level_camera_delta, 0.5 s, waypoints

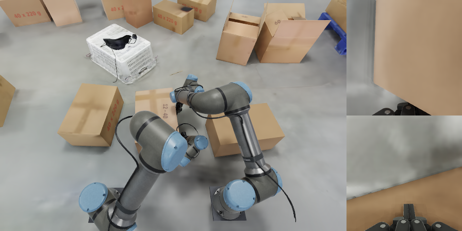R 23 1144 797, -35 84 -42, 9 -41 -91, 0. L 51 1126 557, -35 83 44, -9 -50 86, 0. Camera 1222, 0 83 56, 100 0 0

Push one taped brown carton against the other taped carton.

R488488499500501501500 L490490498501501500499
